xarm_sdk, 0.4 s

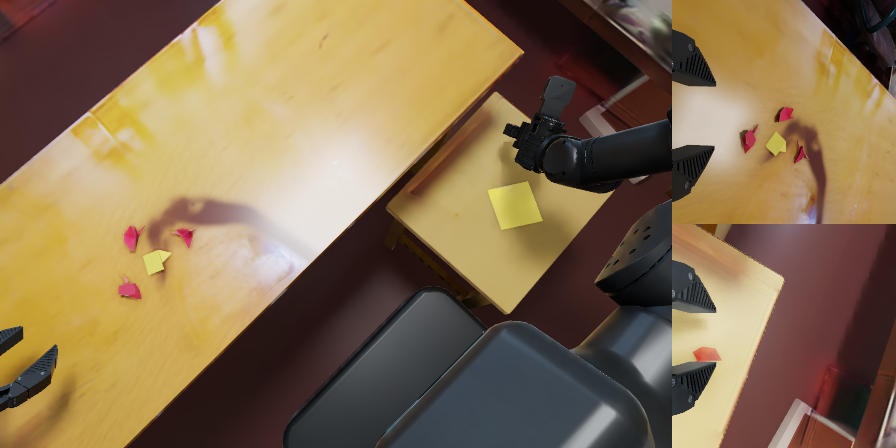R 237 -613 -204, 20 -45 -87, -90 -43 2, 47. L 505 344 113, 24 -66 -71, -94 -34 0, 56. Camera 198 21 904, 16 -16 -97, -69 -72 0
right.set_servo_cartesian([236.6, -613.2, -203.9, 179.0, -29.2, -63.9])
right.set_gripper_position(373)
left.set_servo_cartesian([505.4, 344.3, 113.2, 179.7, -44.9, -69.7])
left.set_gripper_position(444)

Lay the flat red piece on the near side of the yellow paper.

right.set_servo_cartesian([226.5, -644.8, -234.2, 179.8, -30.0, -67.0])
right.set_gripper_position(381)
left.set_servo_cartesian([505.5, 344.3, 113.4, 179.7, -45.0, -69.7])
left.set_gripper_position(453)
